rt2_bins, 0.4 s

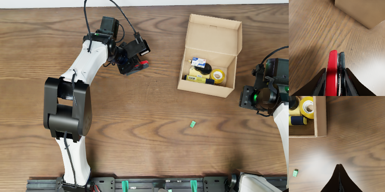R 272 -297 141, 29 -6 -95, -20 -98 -1, 0. L 433 67 86, 10 -61 -79, -93 -34 15, 27. Camera 28 37 895, 33 1 -95, -1 -100 -1

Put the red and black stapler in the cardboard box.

0 128 128 128 128 128 128 255 127 114 136 123 132 131 210
